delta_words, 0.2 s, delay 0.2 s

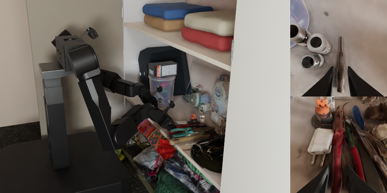R 149 777 1672, 74 63 24, 31 -1 -95, 30. L 62 778 1910, 51 83 21, 39 -1 -92, 25. Camera 802, 0 34 94, 100 0 0

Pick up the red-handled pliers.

R right 1 down 7 away 1 tipleft 1 open 1 L right 6 up 67 near 10 tipaway 1 cw 2 tipright 2 open 1
